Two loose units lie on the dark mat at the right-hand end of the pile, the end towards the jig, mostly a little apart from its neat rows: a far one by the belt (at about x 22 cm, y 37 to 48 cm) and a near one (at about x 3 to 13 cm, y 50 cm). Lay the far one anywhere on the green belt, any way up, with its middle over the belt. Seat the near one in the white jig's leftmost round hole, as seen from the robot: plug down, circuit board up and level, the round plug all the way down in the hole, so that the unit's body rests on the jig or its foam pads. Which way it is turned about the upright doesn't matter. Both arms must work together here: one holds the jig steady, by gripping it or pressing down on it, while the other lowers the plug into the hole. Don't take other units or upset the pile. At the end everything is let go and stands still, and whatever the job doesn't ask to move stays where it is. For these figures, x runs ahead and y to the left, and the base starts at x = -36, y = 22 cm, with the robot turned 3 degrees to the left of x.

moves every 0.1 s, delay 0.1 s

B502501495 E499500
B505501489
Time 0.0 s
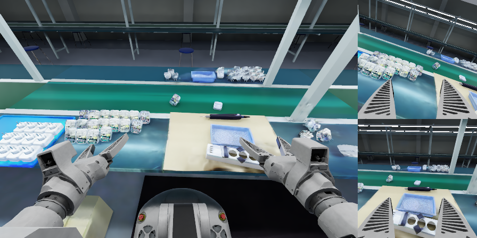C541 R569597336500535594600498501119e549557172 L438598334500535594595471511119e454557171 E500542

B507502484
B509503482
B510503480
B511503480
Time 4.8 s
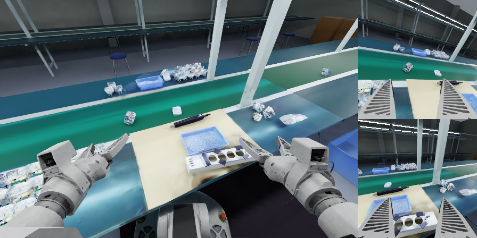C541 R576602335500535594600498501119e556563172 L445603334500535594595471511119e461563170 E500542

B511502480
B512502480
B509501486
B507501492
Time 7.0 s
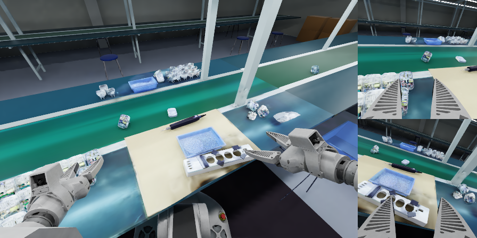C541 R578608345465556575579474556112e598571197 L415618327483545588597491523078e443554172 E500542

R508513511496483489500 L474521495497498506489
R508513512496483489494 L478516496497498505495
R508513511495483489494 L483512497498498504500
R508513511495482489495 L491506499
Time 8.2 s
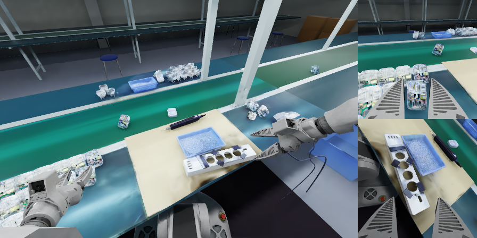C541 R585628354457585530510472595100e630553243 L404627325476548584596501527064e439557173 E500542

R507499511499492494500e502495524
R505499510500493495500e497506519
R503496512501494497500
R503497510500495497500
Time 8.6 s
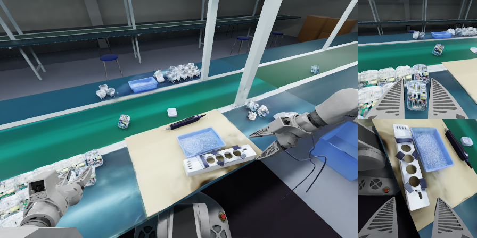C541 R587630356461589522496475597098e631550253 L404627325476548584596501527064e439557173 E500542

R504499508500495497500
R504498509500495497500e494511514
R503499507500495497500e493512514
R499498506500497499500
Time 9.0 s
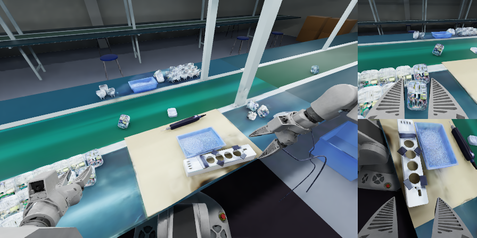C541 R589632358464591517488477597098e630552257 L404627325476548584596501527064e439557173 E500542

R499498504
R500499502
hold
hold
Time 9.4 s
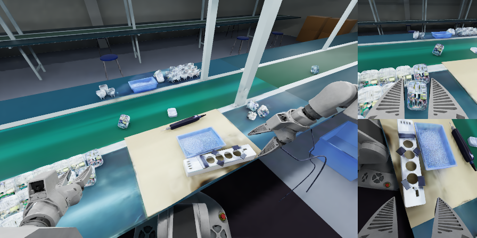C541 R589631359463591518487476596098e629553259 L404627325476548584596501527064e439557173 E500542

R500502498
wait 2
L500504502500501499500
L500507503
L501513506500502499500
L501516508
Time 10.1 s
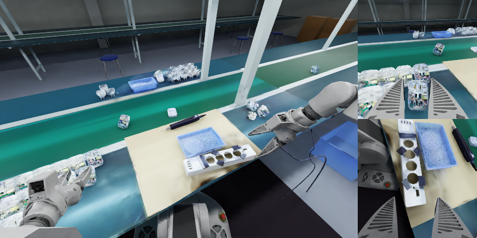C541 R589631359464592517487477596098e629553259 L403629325477548584596501526064e439558174 E500542

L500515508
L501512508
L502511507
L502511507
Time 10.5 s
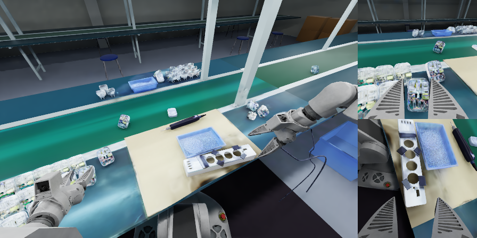C541 R589631359464592517487477596098e629553259 L402634328477548585597501526064e437561177 E500542

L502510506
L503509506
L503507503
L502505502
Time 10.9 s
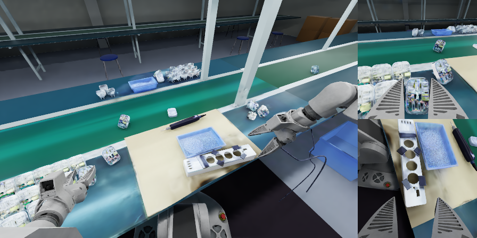C541 R589631359464592517487477596098e629553259 L402637330477548585597500526064e436564179 E500542

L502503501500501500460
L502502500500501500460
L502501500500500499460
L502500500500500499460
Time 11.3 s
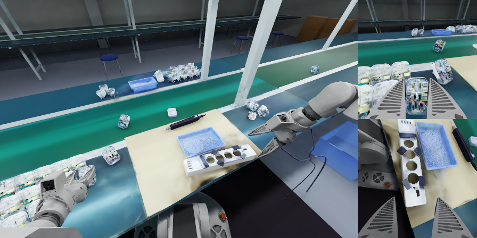C541 R589631359464592517487477596098e629553259 L402637330478548585597500525056e436564179 E500542

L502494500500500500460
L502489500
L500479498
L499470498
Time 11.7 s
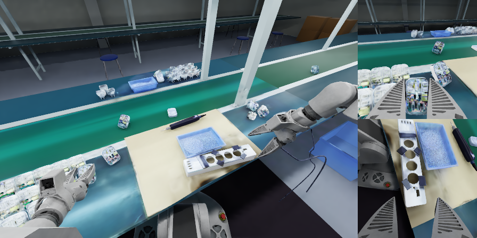C541 R589631359464592517487477596098e629553259 L403633330478547585597501525056e436563178 E500542

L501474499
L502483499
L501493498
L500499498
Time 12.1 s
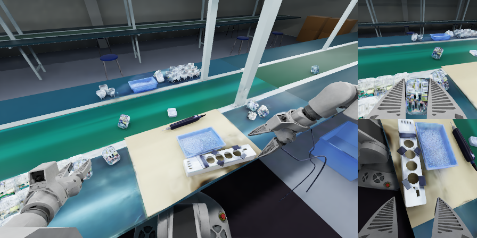C541 R589631359464592517487477596098e629553259 L403624330478547585597501525056e436560176 E500542

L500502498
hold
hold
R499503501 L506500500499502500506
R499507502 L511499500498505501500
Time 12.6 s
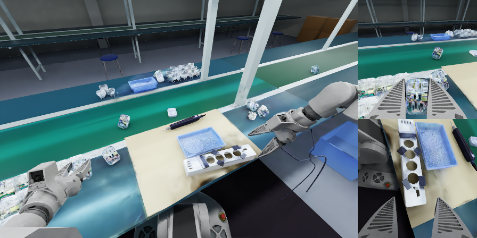C541 R589631359464592517487477596098e629554259 L403624330478548585597501525056e436560176 E500542

R497510503 L523495502497509502500
R497512505501499500500 L533494503495512504500
R497512504 L537493504495514505500
R497510505 L539493504495515505500
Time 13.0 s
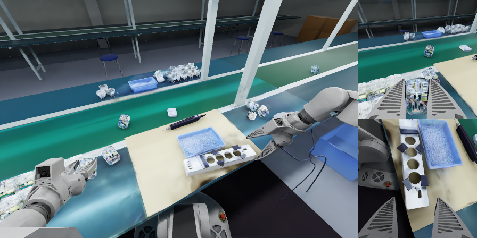C541 R588636359464592516486477596098e628556260 L412622331486551585599505513057e431558176 E500542

R498509504 L539493503495515505500
R498509504e500500502 L539493503495515505500
R498509504e500499502 L538493503495515505500
R500506505 L537492504496515505500
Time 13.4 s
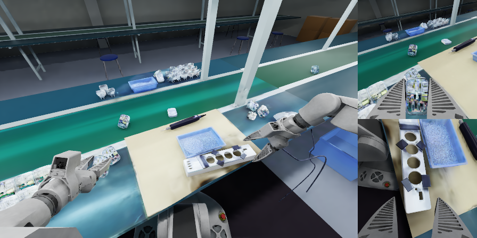C541 R587641359464592516485477596098e627558260 L427619332500557582599512493057e421556179 E500542

R499506504 L537492505496515505500
R498509503 L537493505496514505500
R498508503 L538493505496515505500
R499506503 L540494505496515505500
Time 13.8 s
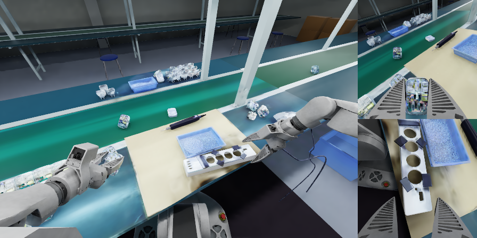C541 R586645360464592517485477596098e626559261 L440617333511562577595517473057e410558188 E500542

R500503503 L539494505496515505500
R500501502 L539494505496515505500
R500499502e503495501 L538494506496515505500
R500499502e503494501 L538494507496515505500e477512565
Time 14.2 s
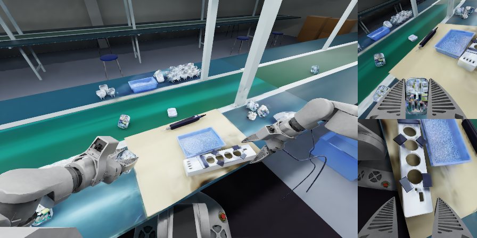C541 R586647360464592516485477596098e626560261 L458616334523570568585520451057e399562208 E500542

R501497503 L536493508497515505500e468491571
R500497503 L531493511498514507500
R500498501 L530496510497514508500e467460586
L532497510496516508500e475458593
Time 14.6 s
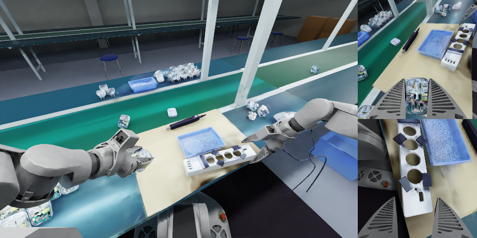C541 R586646360464592517485476596098e626559261 L473616334532575558573519435057e389559234 E500542

L532494514497516509500e486458596
L526488522499514508500e497463589
L527485525500513507500
L529484526501513506500
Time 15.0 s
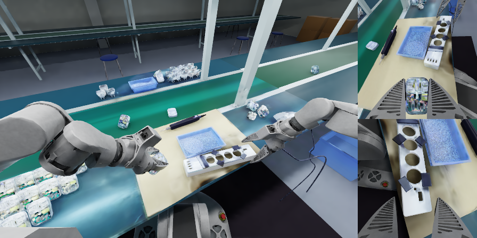C541 R586646361464592517486476596098e626559261 L488618333537583542555517418057e386547266 E500542

L531484524501514505500e518467570
L532484523501513505500e521464564
L534484522500513504500
L537483521500513503500
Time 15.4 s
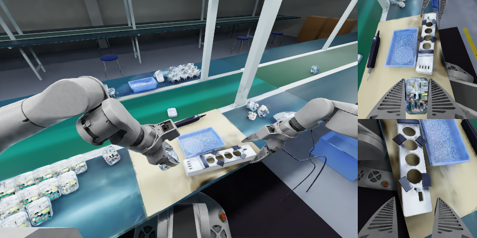C541 R586646361464592517486476596098e626559261 L500617336538587531537517408057e394537291 E500542

L537488516498513504500
L537490513498514505500e538462546
L538489514498514505500e541463540
L540488513498514504500
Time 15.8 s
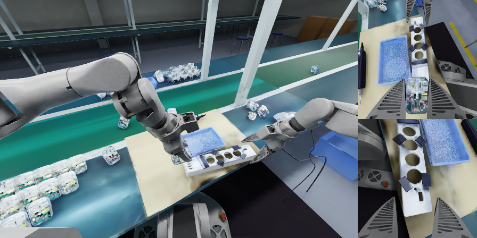C541 R586646361464592517486476596098e626559261 L512617338537591519519513403056e406527308 E500542

L540491510498514503500
L538495505497514504500
L539495506496514504500e551454520
L541493508496514504500e556450515
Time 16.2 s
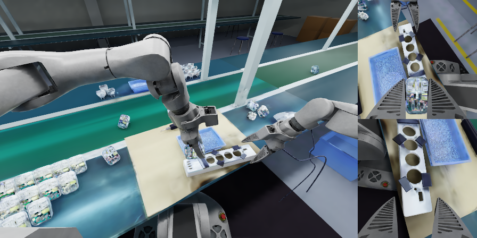C541 R586646361464592517486476596098e626559261 L526616340534594507500507400056e423516319 E500542

L541490513498514503500
L538494510499513503500
L525498505499509502500
L517505503499506502500
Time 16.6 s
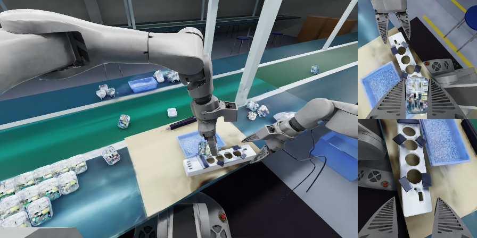C541 R586646361464592517486476596098e626559261 L539615343529596496482502402056e443503323 E500542

L511512502499504502500
L510513501499504501500
L508511501500503500500
L506508501500502500500
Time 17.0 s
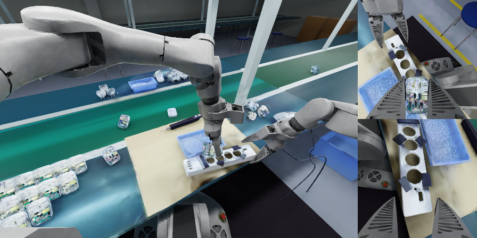C541 R586646361464592517486476596098e626559261 L544619344527596493476500403056e451502323 E500542

L504508501e509501500
L502507500
L501505501
L501505501
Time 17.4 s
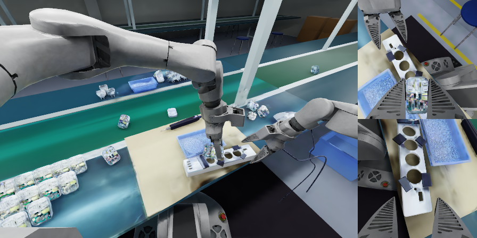C541 R586646361464592517486476596098e626559261 L545622344527596493475500403056e453503323 E500542

L501507501500501500500
L501507501
L500505501
R500500500500500500495 L499502500
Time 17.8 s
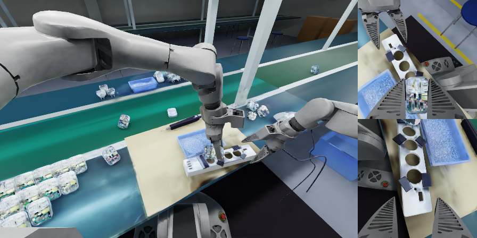C541 R586646361464592517486476596098e626559261 L545624344527596493474500403056e454504324 E500542

R500500500500500500495
R500500500500500500491
R500500500500500500491
R500500500500500500491
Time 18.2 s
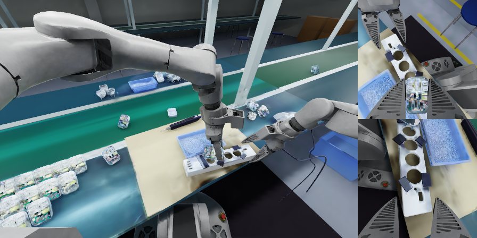C541 R586646361464592517486476596085e626559261 L545624344527596493474500403056e454504324 E500542

R500500500500500500491
R500500500500500500491
R500500500500500500491
R500500500500500500491
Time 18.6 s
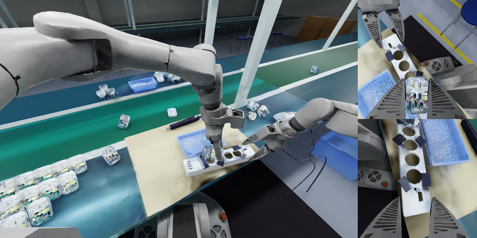C541 R586646361464592517486476596073e626559261 L545624344527596493474500403056e454504324 E500542

R500501499500500500493
R500501499500500500495
R500500500500500500495
R500500500500500500506
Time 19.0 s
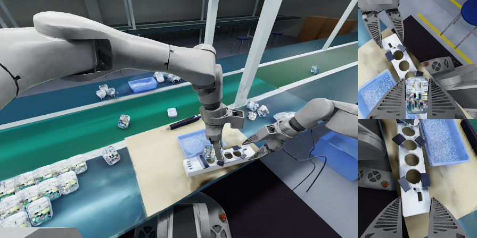C541 R586646361464592517486476596072e626559261 L545624344527596493474500403056e454504324 E500542

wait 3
L500503501500500501500
L499507502
L500512501500500502500
L500515500
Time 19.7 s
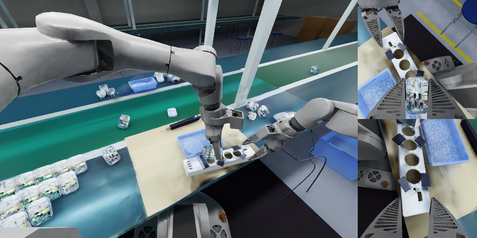C541 R586646361464592517486476596072e626559261 L545627345525597493474500403056e455505324 E500542

L501510498
L501508498
L501509499
L501509501
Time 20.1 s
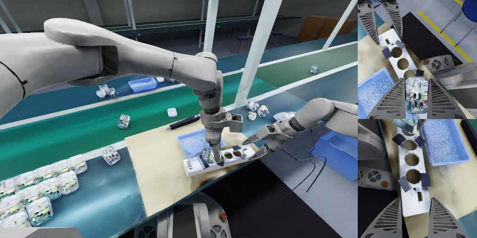C541 R586646361464592517486476596072e626559261 L544630344524597492474499403056e457507324 E500542

L502507501
L502507501
L501507500
L501506501
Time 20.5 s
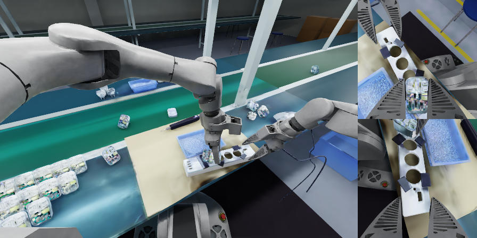C541 R586646361464592517486476596072e626559261 L545633344524597492474499403056e457509324 E500542

L501506501
L501506501
L501505500
L501504501
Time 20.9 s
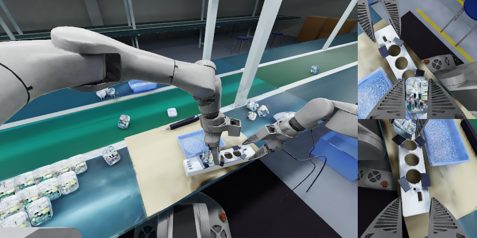C541 R586646361464592517486476596072e626559261 L545635344524597492474499403056e458510324 E500542

L501504501
L501502501
hold
hold
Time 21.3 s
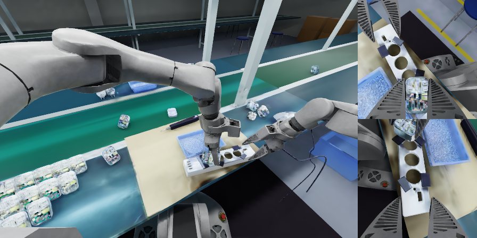C541 R586646361464592517486476596072e626559261 L545636344524597492474499403056e458510324 E500542

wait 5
L501501501500500500524
L501501501500500500524
L501500500500500500515
hold
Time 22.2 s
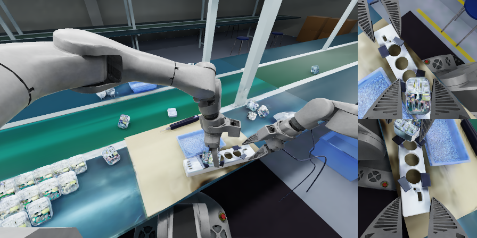C541 R586646361464592517486476596072e626559261 L545636344525597492474499403078e458511324 E500542

hold
hold
hold
R500500500500500500521 L499493500
R500500500500500500521 L498486500
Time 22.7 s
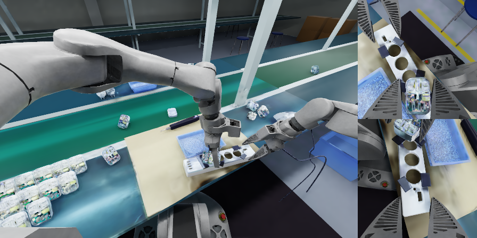C541 R586646361464592517486476596075e627558261 L545636344525597493474499403078e458510324 E500542

R501494499500500500513 L494474501
R502488499 L490466500
R503488499 L491472502501500501500
R505480498 L484480502502501503500
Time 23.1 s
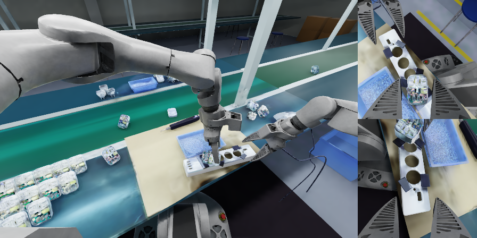C541 R586643360463591517486476596090e628557261 L543626345525597493474500404078e455505324 E500542

R507469497 L477484500501502504500
R507473497 L479487500501501503500e487490499
R506482496 L473494502502501504500e486493499
R505483497 L466499501503503506500
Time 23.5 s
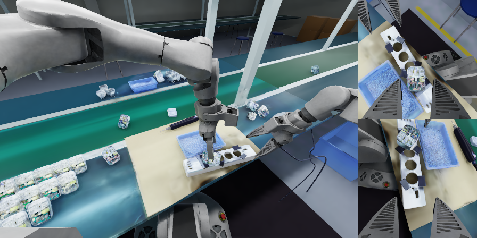C541 R588633360463591517486476596090e630551260 L535621345520598495471501404078e450499323 E500542

R504489499e500500498 L461502501503503507500
R502497499e498507499 L462501502503503506500
R499503498 L462501503503503506500
L462500502503503507500
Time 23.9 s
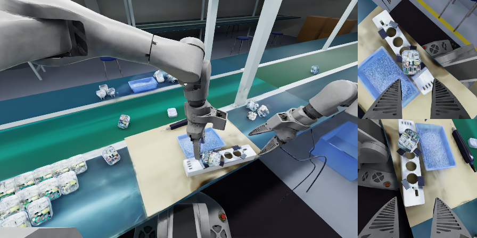C541 R588630359463591517486476596090e631550260 L520622345511599498466502406078e445495322 E500542

L463500502503504507500
L462501502504504506500
L463500502504503506500e484493496
L464500502504503506500
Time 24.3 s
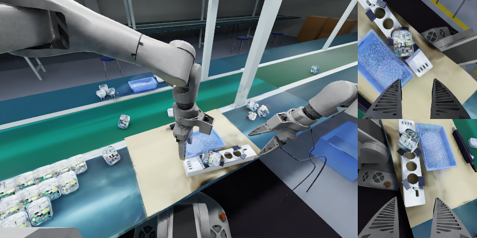C541 R589630359463591517486476596090e630551259 L507623345503600502462503408078e441492320 E500542

L461502501503503507500
L462501501503503507500
L463500502503503506500
L463500502503503506500
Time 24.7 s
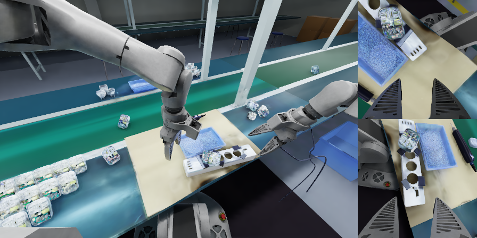C541 R589630359464592517486476596090e630551259 L491625346493600507456504410078e436489319 E500542

L463500502503503506500
L465500501504504506500
L465501501504504506500
L464500503504503506500
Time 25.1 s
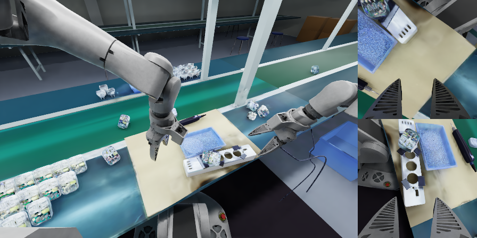C541 R589630359464592517486476596090e630551259 L476626345485598512451503413078e433486317 E500542

L464500504504503506500
Re498505500 L464500504504503506500
Re498505500 L464500503504503506500
R498501498 L464499503504503506500
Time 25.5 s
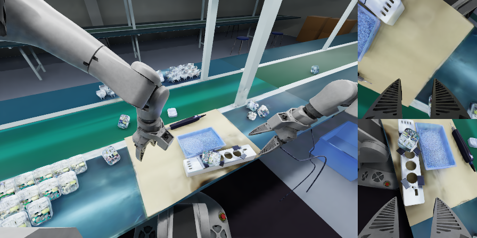C541 R589630360464592518486476596090e630551260 L464627346478596517447503415078e431483315 E500542

L465500503504504506500
L465500504504504506500
L465500503504503506500
L464499504504503506500
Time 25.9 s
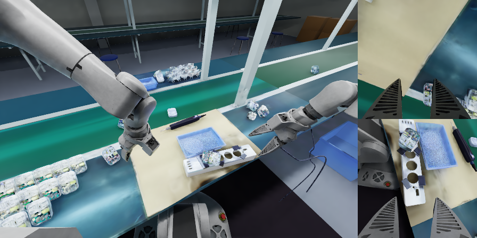C541 R589630359464592517486476596090e630552259 L449628346471593522443502418078e429482314 E500542

L465500503504503506500
L468499503504503505500
L479499502502502504500
L484499503502502503500
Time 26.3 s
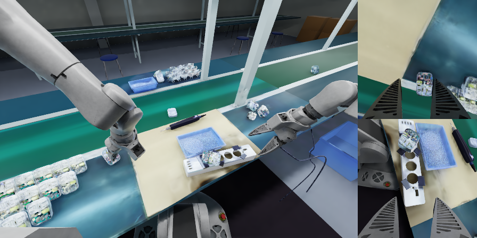C541 R589630359464591517486476596090e630552259 L436629346465590527439501421078e428481313 E500542

L483499503502502503500
L483499501502501503500
L487499502502501502500
L489499502502501502500
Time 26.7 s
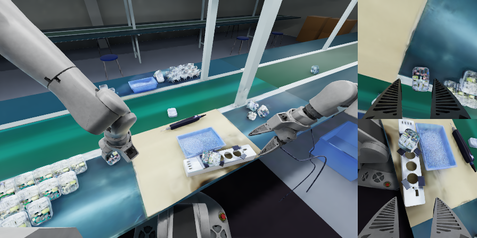C541 R589630359464592517486476596090e630552259 L430629346462588530438500422078e428481313 E500542

L491499502
L493499502501501502500
L494499501
L494499501
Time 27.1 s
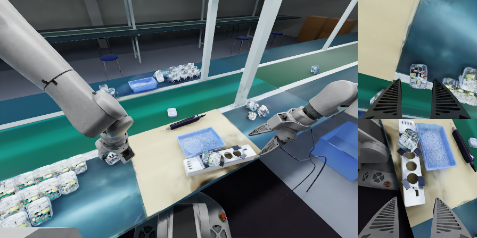C541 R589630359464592517486476596090e630552259 L426629347461586531436499423078e428481313 E500542

L494499501501501501500
L495499501
L496499500
L498499501
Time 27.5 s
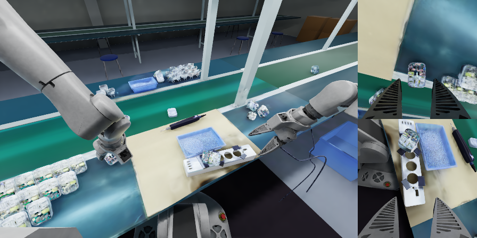C541 R589630359464592517486476596090e630552259 L424630347460586532436499423078e429481313 E500542

Le505499501
Le505499501
hold
hold
